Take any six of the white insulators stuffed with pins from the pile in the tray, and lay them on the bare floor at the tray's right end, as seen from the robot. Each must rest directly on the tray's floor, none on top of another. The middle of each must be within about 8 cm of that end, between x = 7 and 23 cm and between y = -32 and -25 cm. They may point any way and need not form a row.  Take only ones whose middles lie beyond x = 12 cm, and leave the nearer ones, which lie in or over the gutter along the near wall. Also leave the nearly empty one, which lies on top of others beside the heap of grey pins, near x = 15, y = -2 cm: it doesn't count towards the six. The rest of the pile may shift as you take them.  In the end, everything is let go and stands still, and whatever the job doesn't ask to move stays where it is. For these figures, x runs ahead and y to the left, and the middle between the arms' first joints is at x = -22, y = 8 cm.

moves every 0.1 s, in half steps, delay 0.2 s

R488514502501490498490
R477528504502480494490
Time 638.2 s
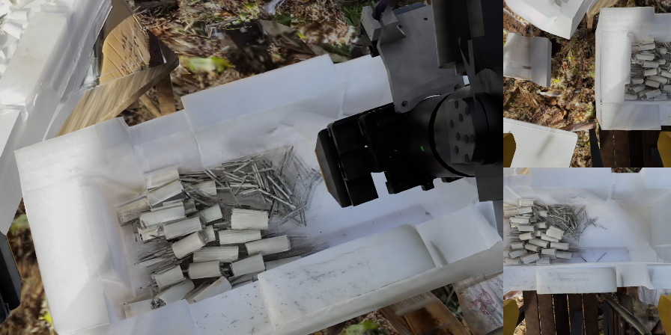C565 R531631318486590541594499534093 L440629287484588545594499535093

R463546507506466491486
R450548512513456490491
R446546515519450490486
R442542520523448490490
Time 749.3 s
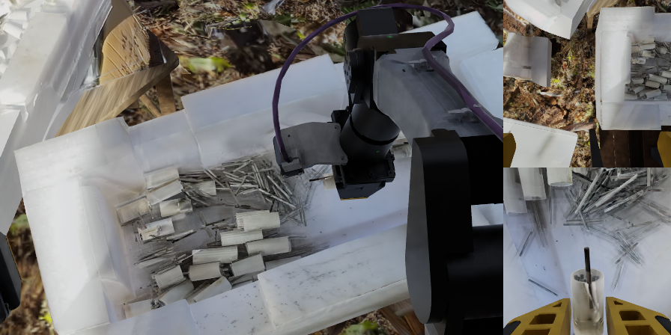C565 R531702341486599495487503599020 L440629287484588545594499535093

R572478514506490500500
R558480512506494500500
R558490512504492500500
R560500507502490501500
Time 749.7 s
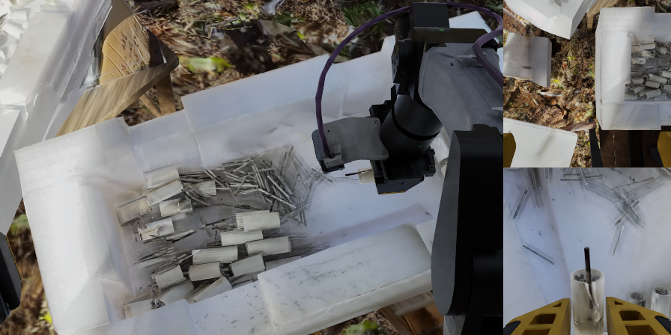C565 R543700343486599498485500599020 L440629287484588545594499535093

R563502510500490500500
R566520507499492502500
R550530503497492501500
R537536500497492501500
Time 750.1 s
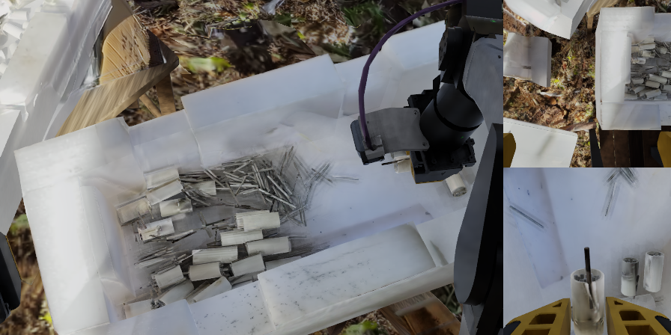C565 R554699346486599501484497599020 L440629287484588545594499535093

R523536503500492500500
R514532508504494500500
R510528513506496500500
R507530514506498500500
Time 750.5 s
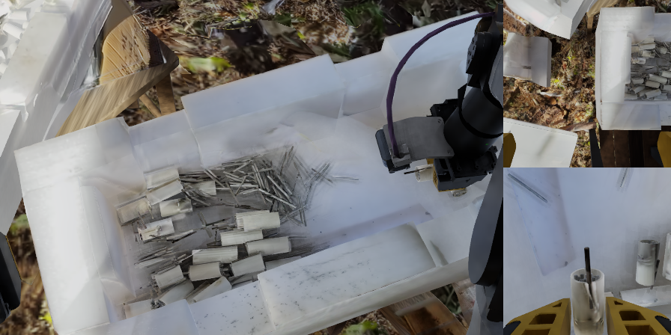C565 R560704345486599497482500598020 L440629287484588545594499535093

R505530509
R503530508
R502530505
R502532505
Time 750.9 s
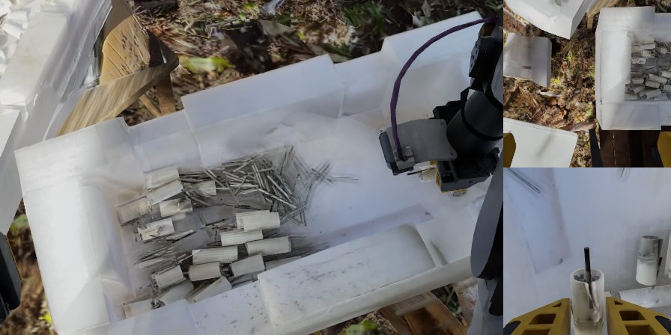C565 R561706346486599498481499598020 L440629287484588545594499535093

R501532503
R500526500
R498520499
R498518499
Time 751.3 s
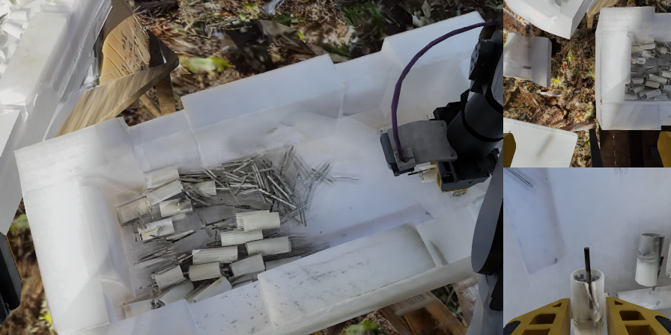C565 R562708347486599499481498598020 L440629287484588545594499535093

R496518499
R497518497
R496514499
R497508501
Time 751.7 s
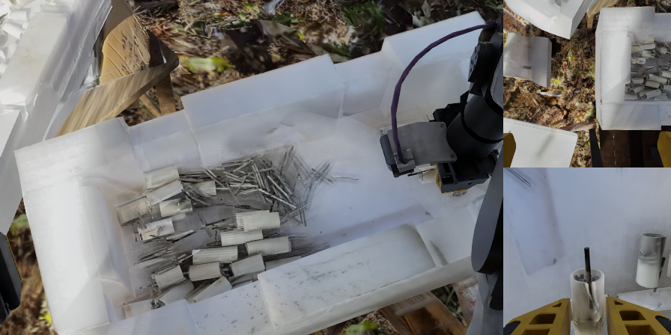C565 R562709347486599499481498598020 L440629287484588545594499535093

R499502504
hold
hold
hold
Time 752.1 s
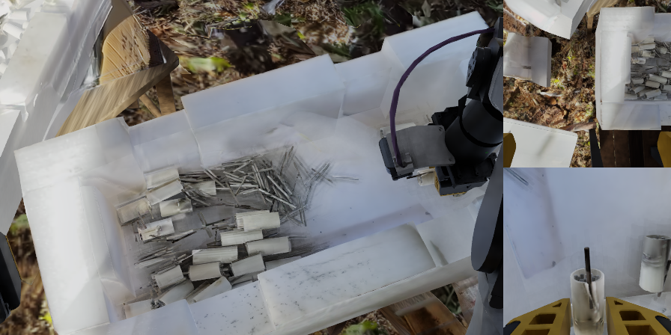C565 R562711347486599500480497598020 L440629287484588545594499535093

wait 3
R498508499
R499518497
R498524499
R500526500
R500520504
R501516507
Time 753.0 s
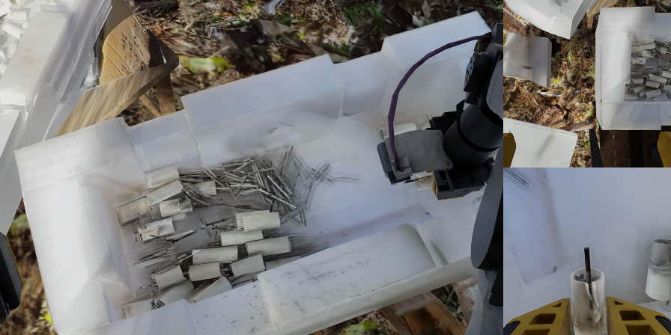C565 R562713346485599499480498598020 L440629287484588545594499535093

R501516507
R502512505
R501512503
R501512503
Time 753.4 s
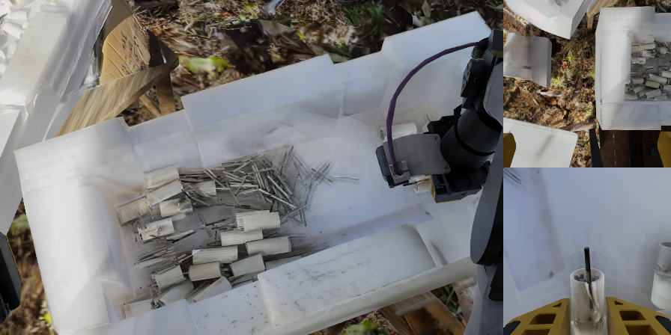C565 R562716346485599499480498598020 L440629287484588545594499535093

R501510503
R501506503
R501502503
hold
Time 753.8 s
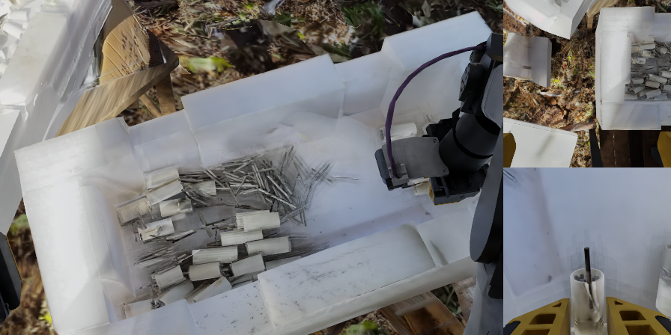C565 R562718346485599499480498598020 L440629287484588545594499535093

hold
hold
R501500503501500498514
R501500503501500498507
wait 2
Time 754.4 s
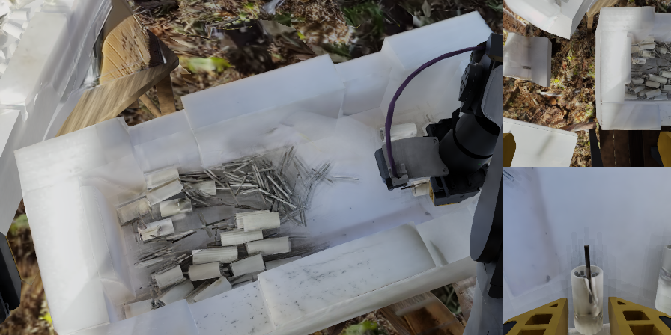C565 R562718346485599500480497598027 L440629287484588545594499535093

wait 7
R501492503
R502484505503500497500
R504476506
R504466506
R500450504
R496434505504500500500
R476412501
R457392500507500503500
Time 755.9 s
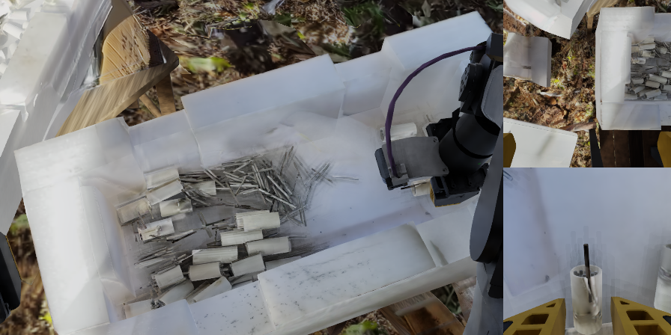C565 R562718346485599500480497598027 L440629287484588545594499535093

R432394496509502506500
R411410490508504507500
R401434477503506510500
R398456470499506513500
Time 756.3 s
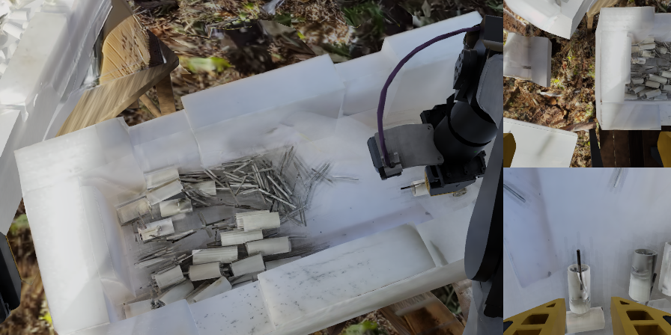C565 R557708348486599504479494598027 L440629287484588545594499535093

R400466475501508513500
R400466481506510513500
R424464495509510510500
R425462504513510510500
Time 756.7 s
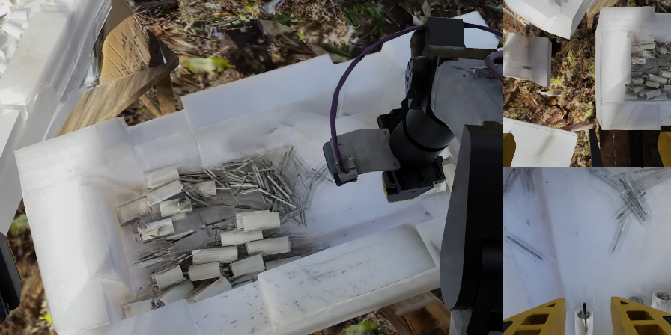C565 R542706342483599501478496597027 L440629287484588545594499535093

R420462506515510510500
R407464501514508512500
R420464506514508512500
R421464509514508512500
